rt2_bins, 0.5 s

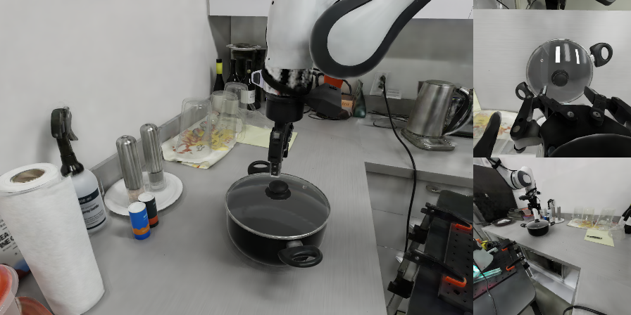R 492 191 204, -1 0 -100, -36 93 0, 88. Camera 243 642 500, 56 -68 -48, -77 -64 2

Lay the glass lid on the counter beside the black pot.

0 127 127 107 128 128 128 0
